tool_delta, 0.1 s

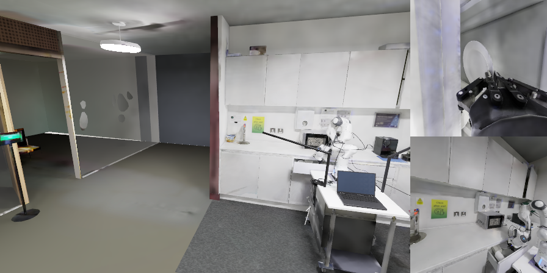R 1562 1042 2688, 40 82 41, -23 52 -82, 11. Camera 913, 0 23 97, 100 0 0

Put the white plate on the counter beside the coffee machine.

R498495471494511494489
